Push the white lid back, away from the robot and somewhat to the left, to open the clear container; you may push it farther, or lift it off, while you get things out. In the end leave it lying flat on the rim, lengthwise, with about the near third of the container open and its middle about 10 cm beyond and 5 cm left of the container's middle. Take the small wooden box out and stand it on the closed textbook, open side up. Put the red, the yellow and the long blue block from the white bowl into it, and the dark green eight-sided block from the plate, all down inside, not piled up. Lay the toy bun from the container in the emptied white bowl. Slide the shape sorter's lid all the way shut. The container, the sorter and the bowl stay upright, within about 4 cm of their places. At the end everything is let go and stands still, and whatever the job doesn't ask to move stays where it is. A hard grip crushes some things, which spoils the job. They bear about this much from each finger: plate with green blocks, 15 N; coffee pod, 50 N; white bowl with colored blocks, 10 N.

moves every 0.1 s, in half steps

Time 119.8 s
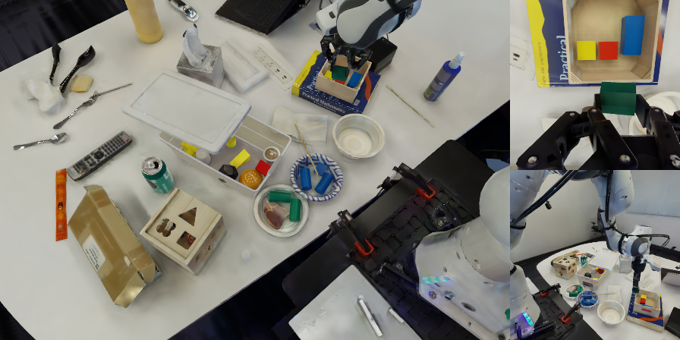C563 R562686425505600502587496451042e596541347

R521518575492496507490
R522516581494496506490
R517516567495498508490
R514518559495498508490
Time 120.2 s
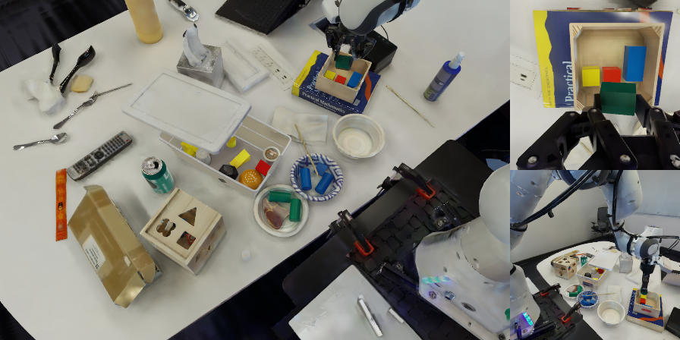C563 R566686436504600503587497451042e598546351

R512518551493498509490
R509516545492498507490
R507514540492498507490
R504514534492496507490
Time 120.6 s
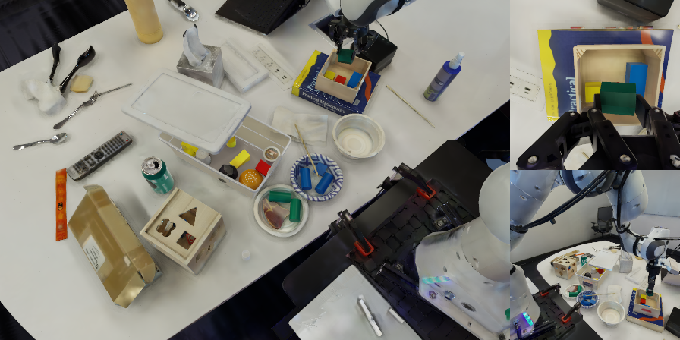C563 R569686442504600503587498451042e600549353

R502514526493496509490
R502514522493498509490
R501514520493498509490
R501514518492498507490
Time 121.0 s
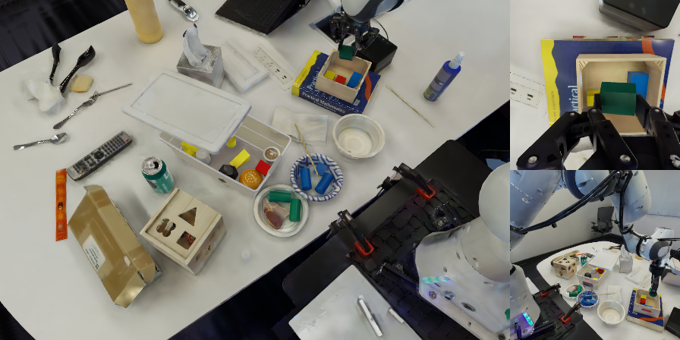C563 R570687446503600503587498451042e600552355

R499512518492498507490
R497512512492498507490
R496512506493498509490
R496512500493498509490
